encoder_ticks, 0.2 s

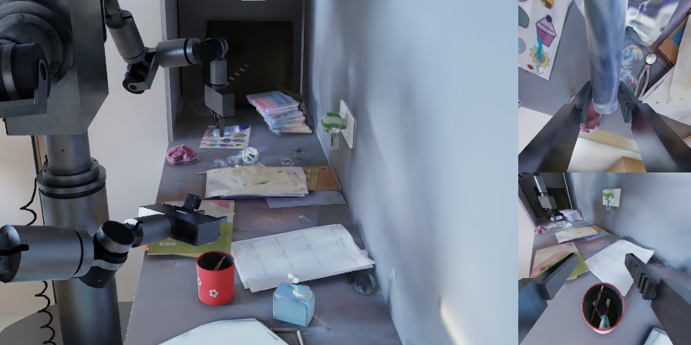R joints 95 -47 40 96 -34 13 -118, 349 -261 205, 54 79 -30, 82 -57 1, 50. L joints -101 -58 110 -103 -34 101 -49, 361 552 101, 0 0 -100, 41 -91 0, 25. Camera 387 -1431 818, 5 91 -40, 100 -5 0
3130,1510,2500,3136,1665,2193,704,50,897,1386,3303,881,1661,3194,1495,25

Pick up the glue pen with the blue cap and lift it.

3130,1510,2500,3136,1665,2193,704,50,892,1383,3305,874,1659,3205,1486,0
